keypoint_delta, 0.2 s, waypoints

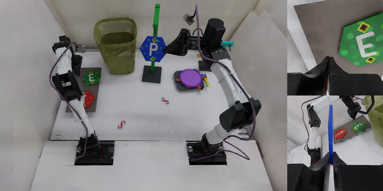R 99 517 533, -99 2 14, 14 45 88, 6. L -417 840 649, -1 97 25, 99 4 -12, 0. Camera 943, 0 87 50, 100 0 0

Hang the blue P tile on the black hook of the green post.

R497509529500500506499493496 L499500499502499501502499502
